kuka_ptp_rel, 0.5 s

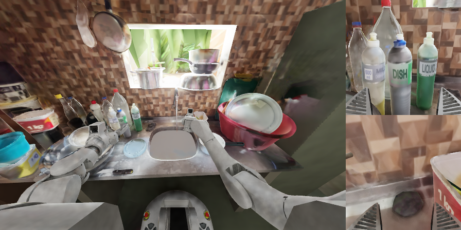R joints -47 -1 -22 -92 37 -43 -48, 619 -110 196, 86 -12 -49, -17 -98 -6, 80. L joints 99 -2 -24 -153 -9 48 -10, 375 377 308, 97 12 -23, 12 -99 -1, 104. Base. Camera -117 27 678, 86 0 -50, 0 -100 0

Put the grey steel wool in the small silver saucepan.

R: PTP_REL {A1 3.79, A2 1.78, A3 -0.14, A4 10.97, A5 -2.03, A6 6.01, A7 1.86}
R: GRIP(81.3)
L: GRIP(103.7)
